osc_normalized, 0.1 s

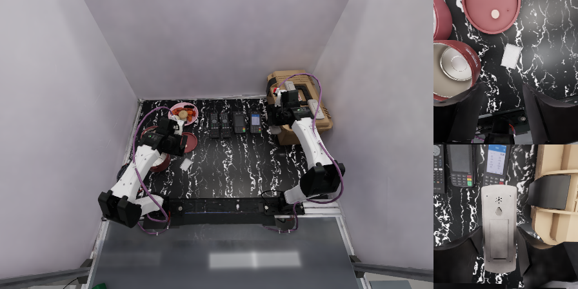R 376 -256 226, 64 7 -77, 12 -99 1, 49. L 239 227 181, 48 -12 -87, -26 -96 -1, 60. Camera -179 32 952, 50 0 -86, -1 -100 0

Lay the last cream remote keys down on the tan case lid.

[0.033, -0.080, 0.024, 0.001, -0.001, -0.023, 0.92, 0.000, 0.000, 0.000, 0.000, 0.000, 0.000, -0.31]
